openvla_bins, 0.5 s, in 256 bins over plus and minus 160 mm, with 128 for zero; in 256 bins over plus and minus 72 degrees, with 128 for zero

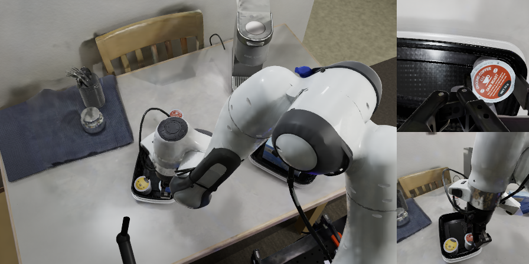R -95 160 1219, -11 49 87, -6 87 -49, 50. Camera 1159, 0 -56 -83

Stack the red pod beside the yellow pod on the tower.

128 121 118 128 128 128 28
